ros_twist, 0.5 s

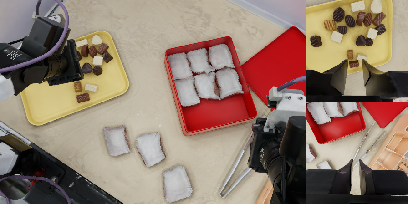R 325 -158 178, 55 21 -81, 44 -90 7, 13. L 261 323 77, 41 20 -89, 65 -75 13, 36. Camera 153 -2 751, 22 14 -96, 53 -85 0

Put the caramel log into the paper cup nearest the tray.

right_twist: {linear: {x: 0.024, y: -0.015, z: 0.010}, angular: {x: 0.08, y: 0.01, z: -0.01}}
right_gripper: {position: 0.013}
left_twist: {linear: {x: 0.000, y: 0.001, z: 0.001}, angular: {x: 0.01, y: -0.01, z: 0.00}}
left_gripper: {position: 0.035}
